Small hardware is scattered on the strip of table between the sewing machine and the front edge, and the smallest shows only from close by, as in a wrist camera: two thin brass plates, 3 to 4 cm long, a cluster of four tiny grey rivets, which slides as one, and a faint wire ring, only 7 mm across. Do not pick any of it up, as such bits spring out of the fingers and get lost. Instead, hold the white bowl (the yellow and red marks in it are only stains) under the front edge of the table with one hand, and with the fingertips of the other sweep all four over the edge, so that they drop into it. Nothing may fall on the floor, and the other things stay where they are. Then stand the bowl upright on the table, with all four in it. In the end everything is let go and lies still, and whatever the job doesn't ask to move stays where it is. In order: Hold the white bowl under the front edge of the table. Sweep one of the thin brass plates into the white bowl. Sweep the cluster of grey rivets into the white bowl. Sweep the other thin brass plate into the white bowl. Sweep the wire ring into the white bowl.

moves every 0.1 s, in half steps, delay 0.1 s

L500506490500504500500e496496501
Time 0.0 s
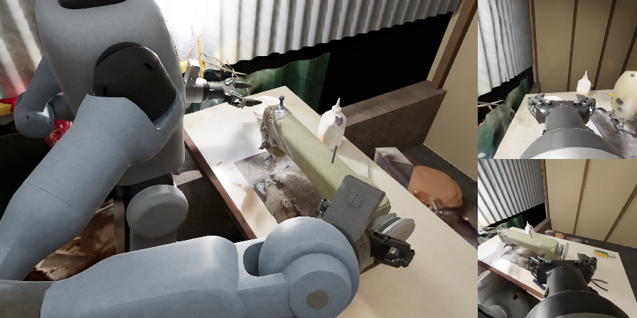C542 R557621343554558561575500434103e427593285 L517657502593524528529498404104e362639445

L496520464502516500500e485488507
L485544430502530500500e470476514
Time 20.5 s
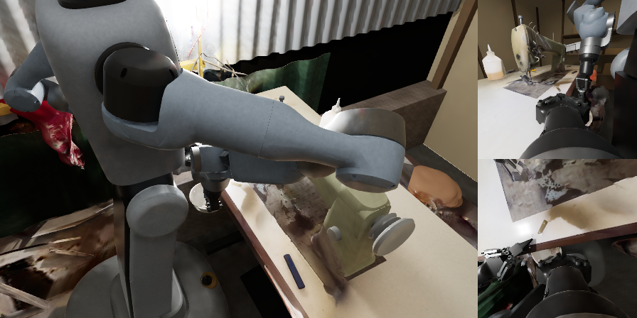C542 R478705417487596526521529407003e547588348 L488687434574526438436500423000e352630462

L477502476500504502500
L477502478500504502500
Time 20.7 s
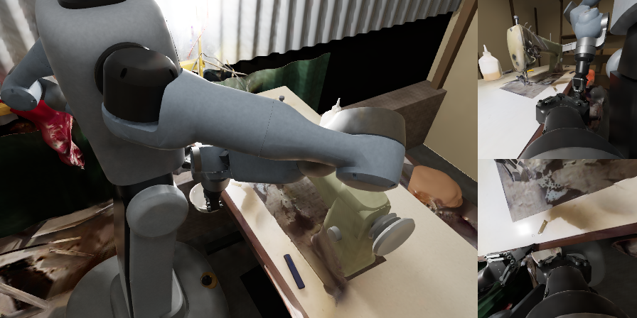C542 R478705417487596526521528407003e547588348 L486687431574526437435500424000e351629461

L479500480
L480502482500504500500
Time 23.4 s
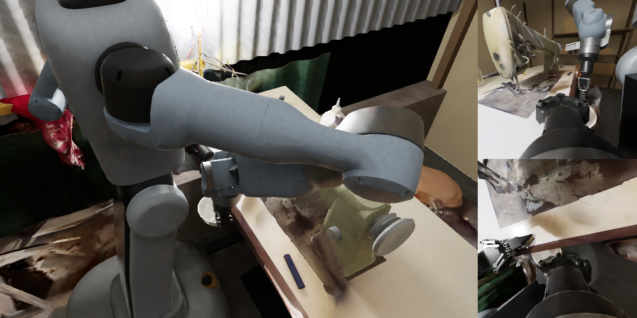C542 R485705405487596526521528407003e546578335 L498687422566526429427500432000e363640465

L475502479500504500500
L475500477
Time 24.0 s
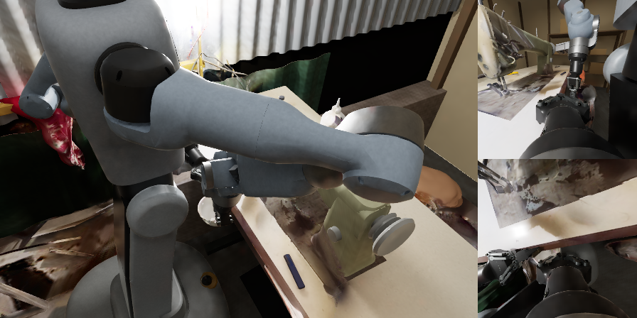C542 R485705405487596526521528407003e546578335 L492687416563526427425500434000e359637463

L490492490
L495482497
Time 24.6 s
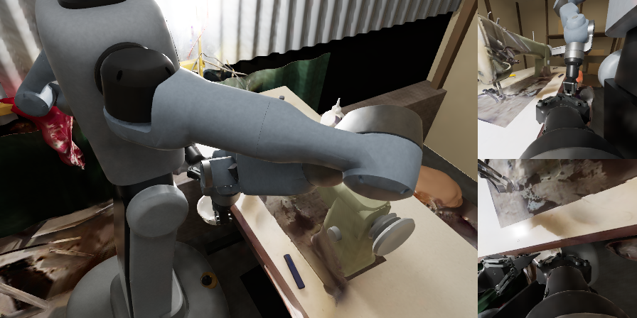C542 R484705407487596526521528406003e546579338 L490683414562526426424500436000e358635464

R486502532
R492502520
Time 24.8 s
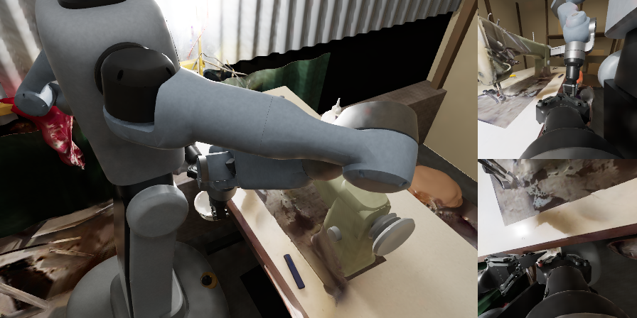C542 R482705410487596526521529407003e547581342 L490683414562526426423500436000e357635464

R498502509
R501502504
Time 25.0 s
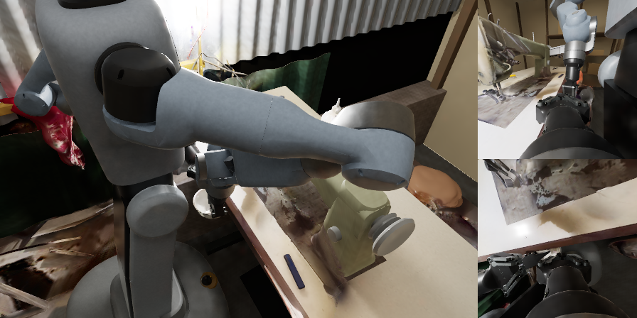C542 R481705412487596526521529407003e548582344 L490683414562526426424500436000e357635464

hold
hold
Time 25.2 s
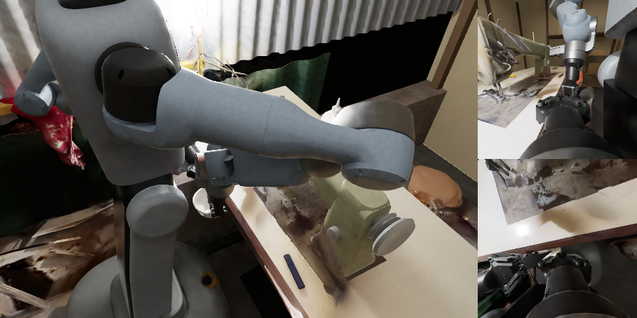C542 R481705412487596526521529407003e548582344 L490683414562526426424500436000e357635464

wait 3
R503500495 L502500510500496500500
R506500489 L506500519500492500500
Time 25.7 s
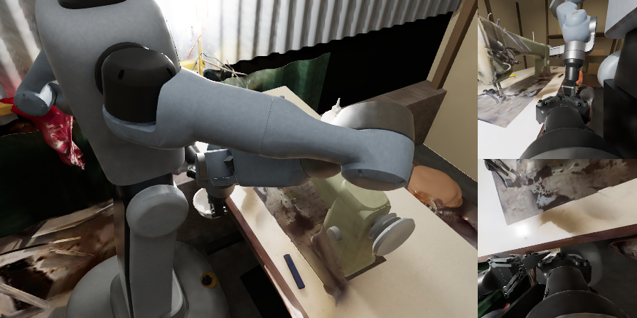C542 R482705412487596526521529407003e548582344 L490683414562526426424500435000e357635464

R507500484 L513500544500486500500
R505498485 L520498563500480500500
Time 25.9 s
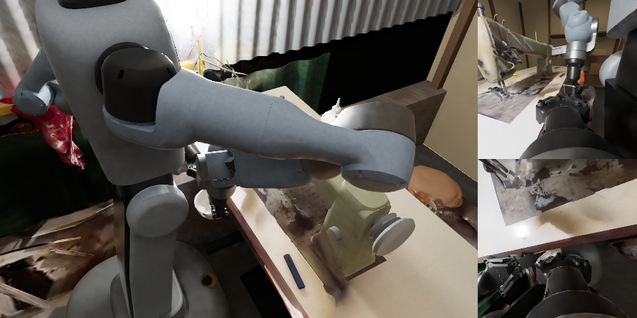C542 R482705411487596526521528406003e547582343 L490683416564527428425500434000e356634463

R500498492 L524500577500476500500
L525500581500474500500
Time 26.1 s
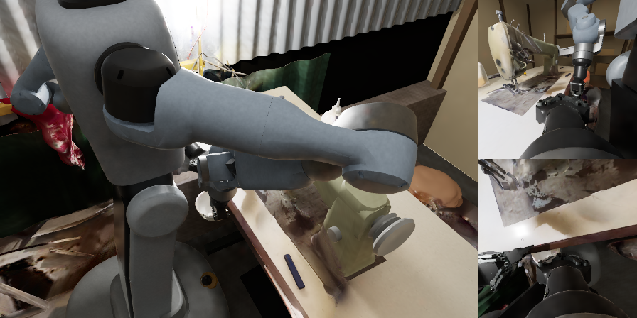C542 R483706410487596526521528406003e547581341 L493683424570527434431500427000e355633462

L519510561500480500500
L510520537500488500500
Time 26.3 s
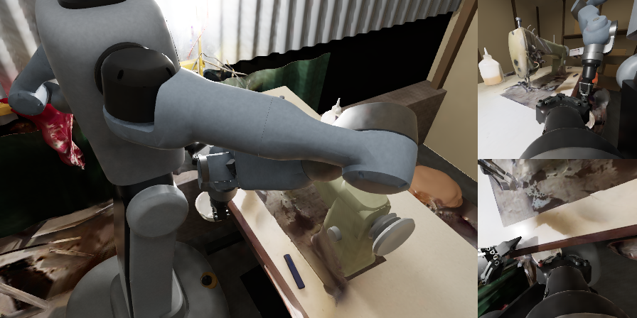C542 R483706409487596526521528406003e547581341 L495683432576527440438500422000e355633461

L506520517
L504518507
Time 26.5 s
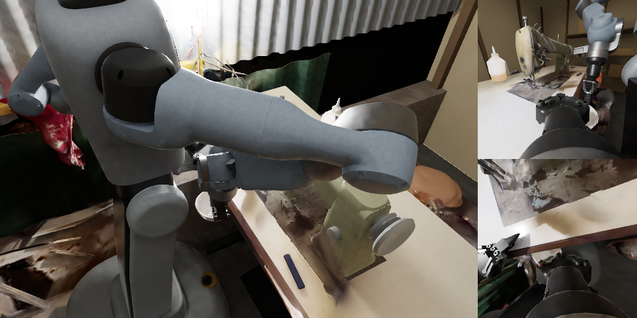C542 R483705409487596526521528406003e547581341 L496685435577527442440500420000e355633460

L505512503
L504510501
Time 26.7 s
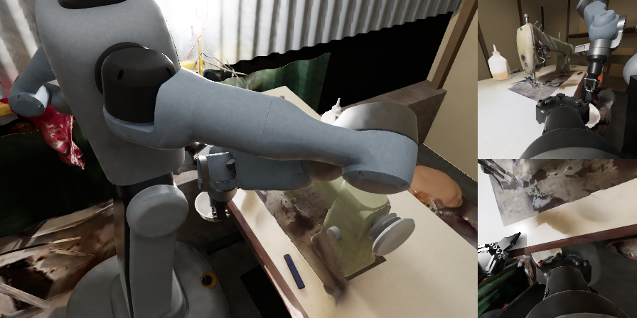C542 R483705409487596526521528407003e547581341 L496687436578527443441500419000e355633460

L504504499
hold
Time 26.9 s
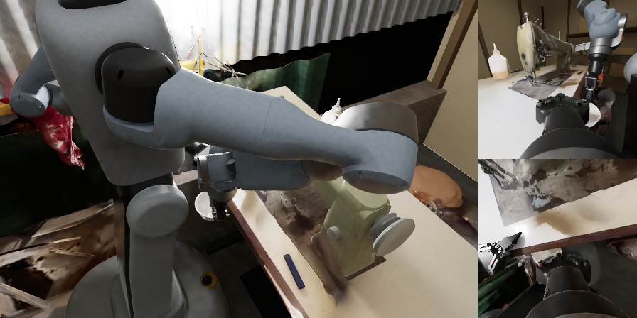C542 R483705409487596526521528407003e547581341 L496687436578527443441500419000e355633460

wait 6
L494502491500502500500
L488502484500504500500
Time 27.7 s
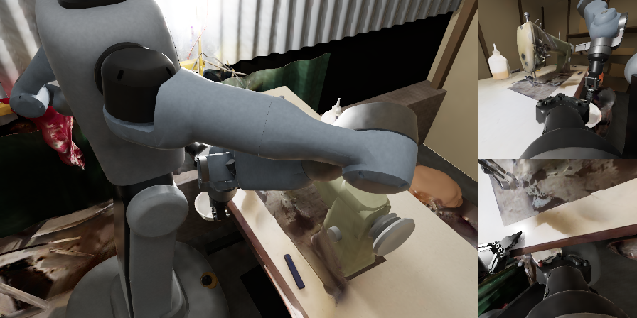C542 R483705409487596526521528407003e547581341 L496687435578526443441500419000e356634460

L482502475500506500500
L477502468500508500500
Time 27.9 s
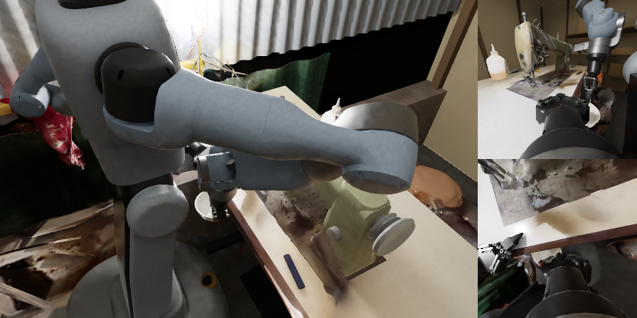C542 R483705409487596526521528407003e547581341 L495687434577526442440500420000e355633460

L472502465500508500500
L473502467500508502500
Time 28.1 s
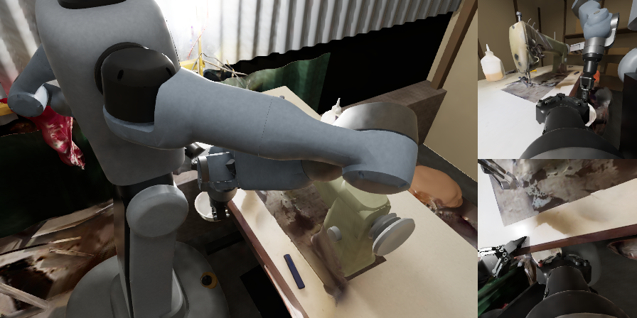C542 R483705409487596526521528407003e547581341 L493687431576526440438501422000e355633460

L475502470498508502500
L478502474498508502500
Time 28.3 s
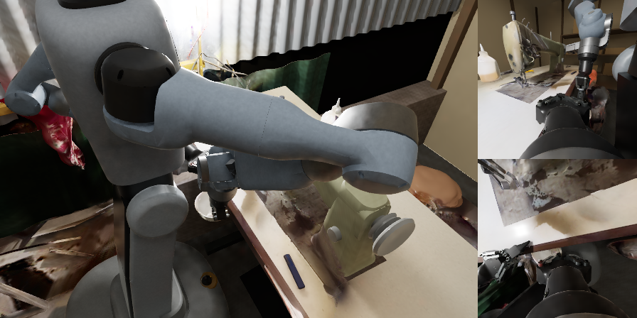C542 R483705409487596526521528407003e547581341 L491687428574526438436501423000e354632460

L480502474500506500500
L478502472500506500500
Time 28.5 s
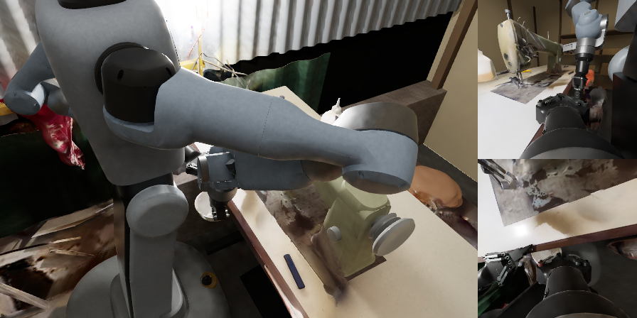C542 R483705409487596526521528407003e547581341 L490687426573526437435500424000e353631460

L481502476500506502500
L483502479500506502500
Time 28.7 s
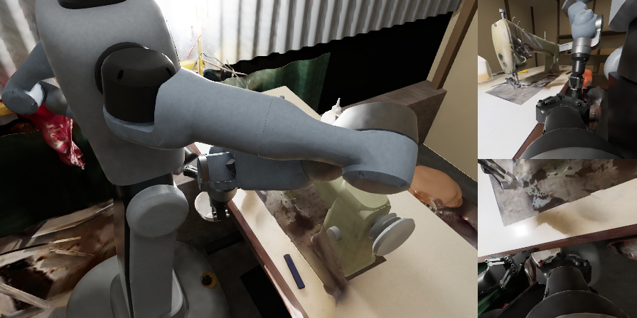C542 R483705409487596526521528407003e547581341 L488687423572526435433501426000e353631460

L487492488
L491482496
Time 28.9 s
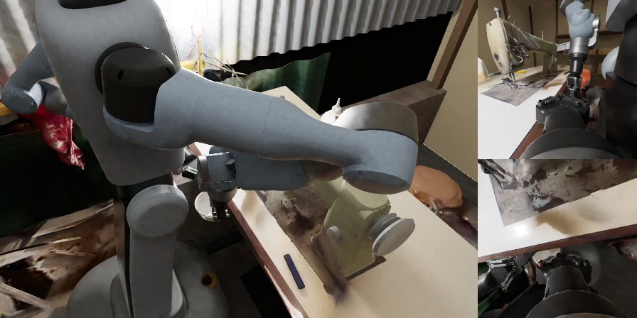C542 R483705409487596526521528407003e547581341 L487687421571526434432500427000e352630460

L499462516498496498500
L505448536495492495500
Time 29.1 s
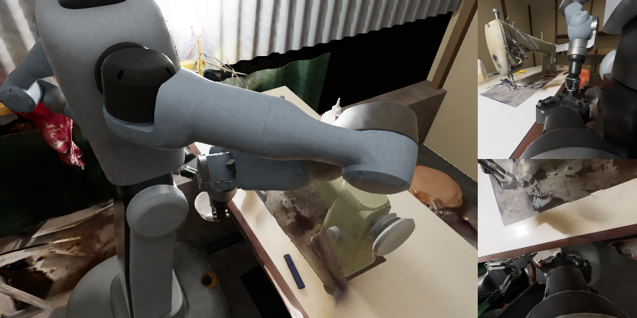C542 R483705409487596526521528407003e547581341 L486686421570526434431500427000e352629460

L506450550494488493500
L506456556494488491500
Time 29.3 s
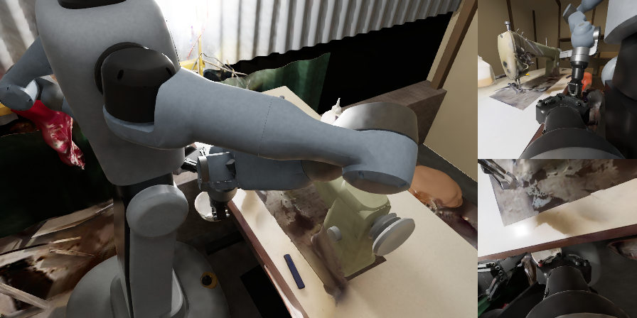C542 R483705409487596526521528407003e547581341 L487680426574523436435500424000e350627460

L503472542496492493500
L501484526499494496500
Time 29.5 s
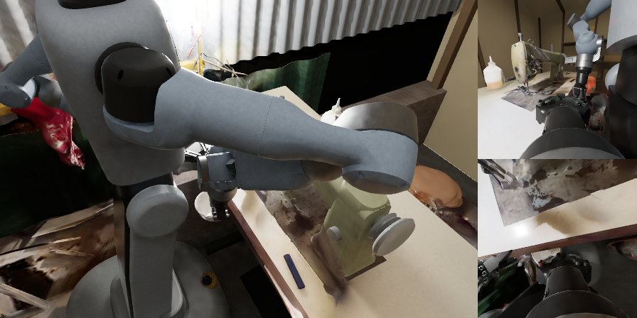C542 R483705409487596526521528407003e547581341 L488676431577519439438500422000e349626460

L498492511
L499494504
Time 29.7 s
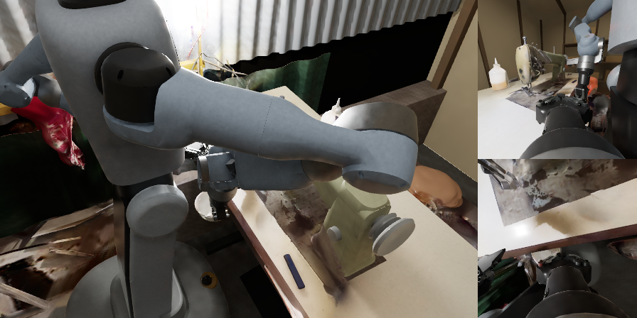C542 R483705409487596526521528407003e547581341 L488675433578518440439500421000e348626460

L498496500
hold
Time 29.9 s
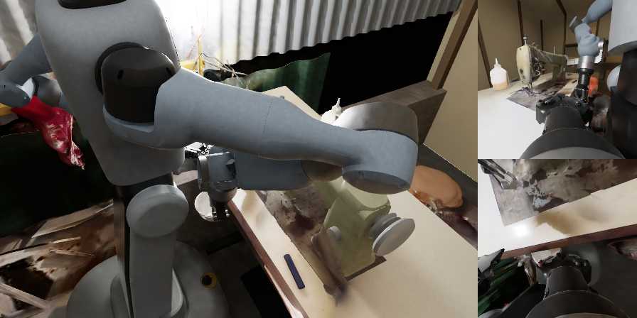C542 R483705409487596526521528407003e547581341 L488674433578518440439500420000e348625460

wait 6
R504500491
R508500480
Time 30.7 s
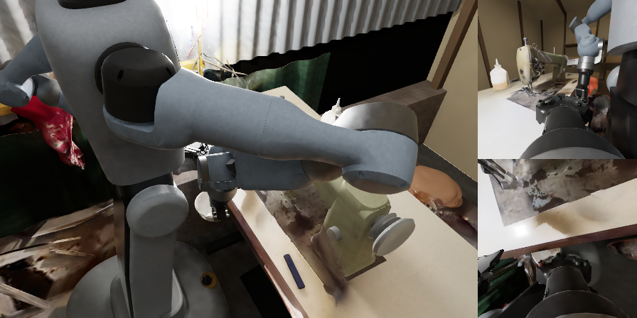C542 R483705409487596526521529407003e547581341 L488674433578518440439500420000e348625460

R519500455500502500498
R528500437500504500497
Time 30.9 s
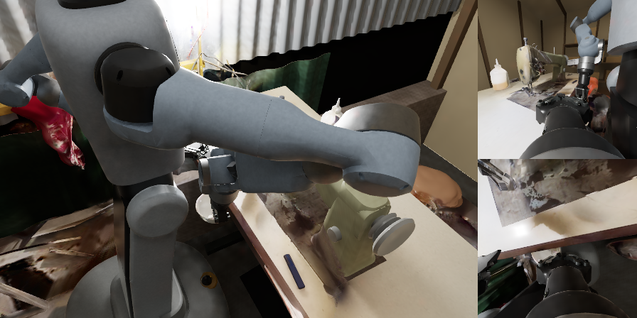C542 R484705406487596527521529407003e546579337 L488674433578518441439500420000e348625460

R527502417
R526500409
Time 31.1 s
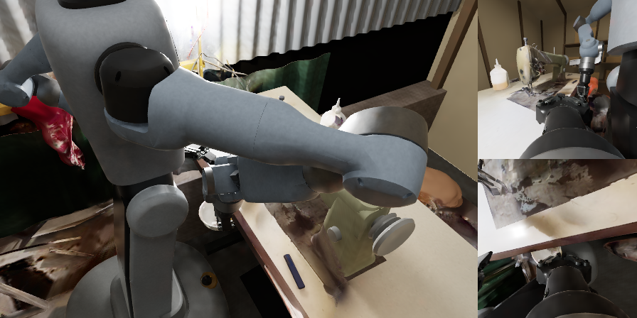C542 R487705399487595527520529407003e544575329 L488674433578518441439500420000e348625460

R515500405498498500498
R510500410500494500498
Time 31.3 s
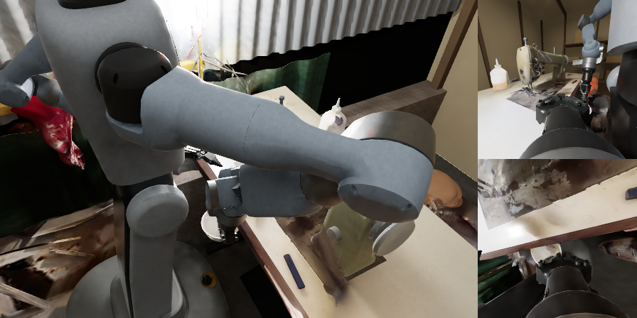C542 R489705390487595527521529407003e540570320 L488674433578518441439500420000e348625460

R504500413500492500498
R506502413498492500498
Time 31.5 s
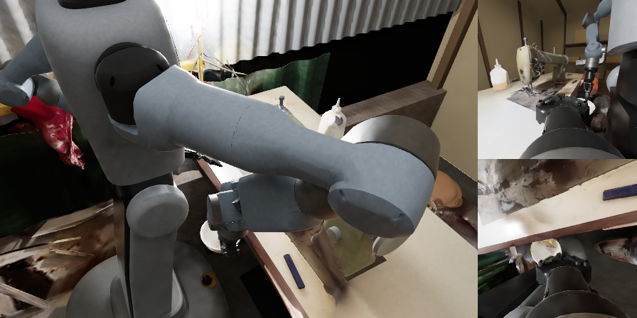C542 R489705381486595527524530408003e535566312 L488674433578518441439500420000e348625460

R508496412498492500498e433458426
R510490414498492498498e438448439
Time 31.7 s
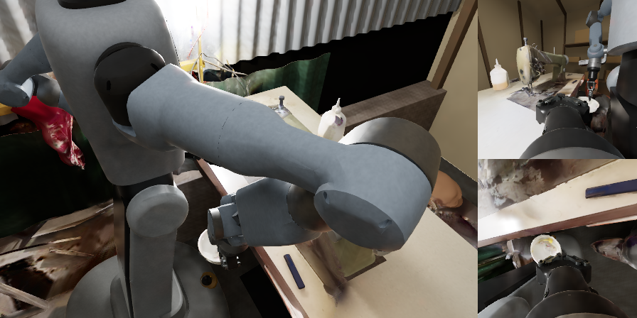C542 R489705372484595526528530409003e529561306 L488674433578518441439500420000e348625460

R513450446
R517414474
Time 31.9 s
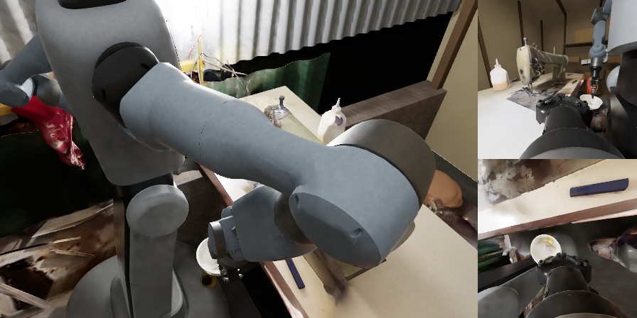C542 R489702364483595525530529409003e524554302 L488674433578518441439500420000e348625460

R517394492
R512394491
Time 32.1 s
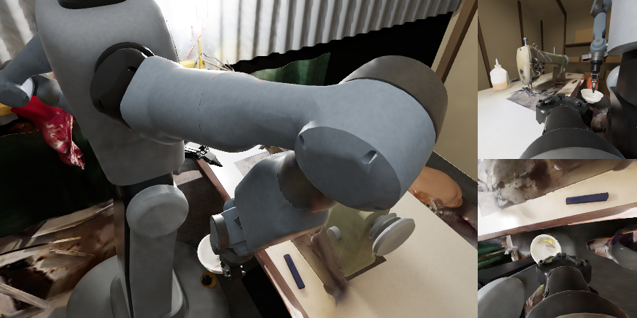C542 R491693362484595525530529409003e524541307 L488674433578518441439500420000e348625460

R529412510500508498498
R547430529500516498498
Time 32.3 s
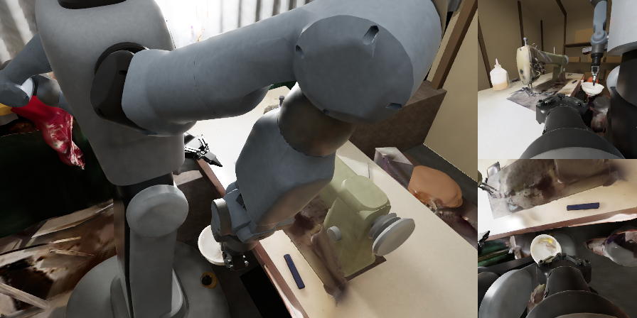C542 R493683362484595525528529409003e522527315 L488674433578518441439500420000e348625460

R564464550502522498497
R571492563502526498498
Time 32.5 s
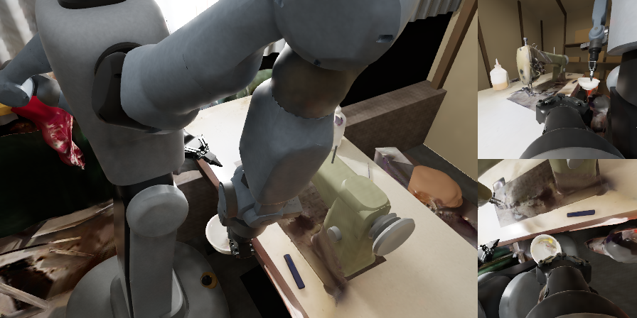C542 R497677366486595526521529407003e519520317 L488674433578518441439500420000e348625460

R575504566500526498498
R575504564500526498498
